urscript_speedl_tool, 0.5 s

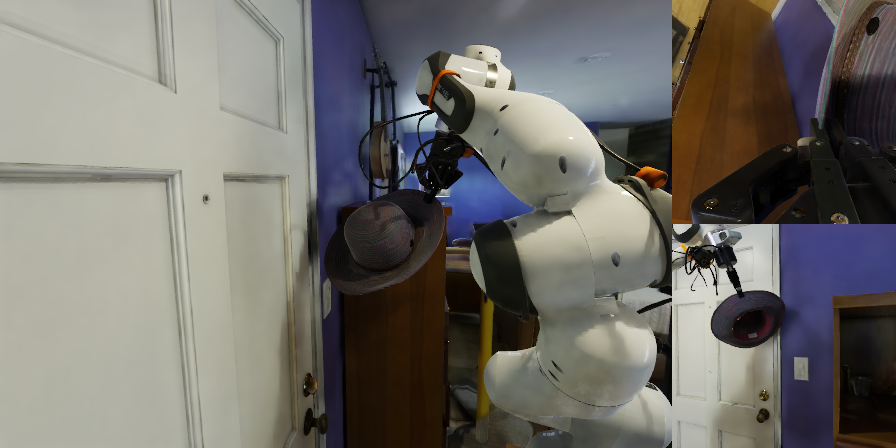R 239 50 838, -22 92 32, -94 -12 -32, 7. Camera 101, 0 13 99, 100 3 0

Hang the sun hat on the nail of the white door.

speedl(in_tool([0.107, 0.146, 0.079, -0.05, -0.02, -1.11]), a=5)
rq_move(255)
